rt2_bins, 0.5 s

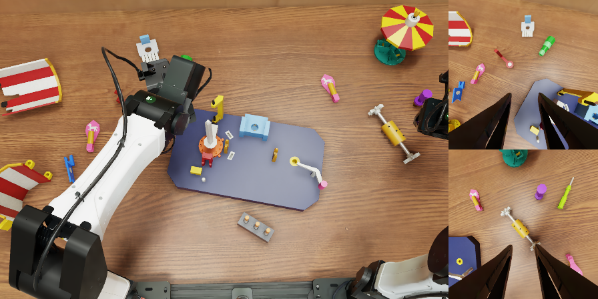R 344 -400 140, 34 -1 -94, -24 -97 -8, 35. L 380 157 155, 49 21 -84, 31 -95 -6, 42. Camera 30 36 886, 33 -1 -94, -2 -100 0

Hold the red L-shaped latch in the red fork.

0 150 92 105 117 156 92 154 140 137 113 129 124 174 108
